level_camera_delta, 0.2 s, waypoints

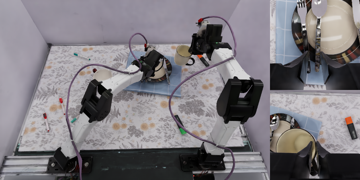R 309 649 647, -14 59 79, 99 7 12, 8. L 72 754 581, 5 67 74, 100 3 -9, 27. Camera 831, 1 86 52, 100 -1 0

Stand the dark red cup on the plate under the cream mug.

R500501500500500500492 L445436490504500496501
